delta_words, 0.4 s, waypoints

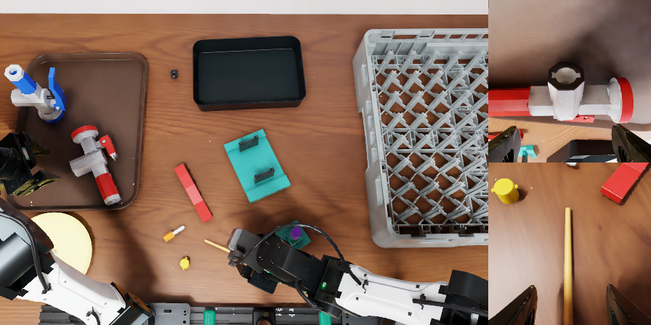R -7 857 104, -64 71 28, 40 -1 92, 44. L -408 794 278, 36 89 28, -46 -9 88, 58. Camera 898, 0 94 34, 100 0 0

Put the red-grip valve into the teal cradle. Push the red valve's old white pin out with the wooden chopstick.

R open 1 L right 12 down 20 away 6 cw 1 tipright 2 close 1
